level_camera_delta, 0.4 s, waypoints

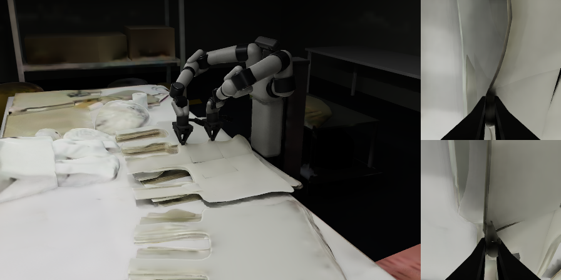R -132 699 1880, -3 100 0, 48 1 -88, 11. L 10 709 1963, 0 100 0, 51 0 -86, 8. Camera 820, 0 34 94, 100 0 0

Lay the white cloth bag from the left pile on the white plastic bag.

R497526526500499498489 L493523524501500500492
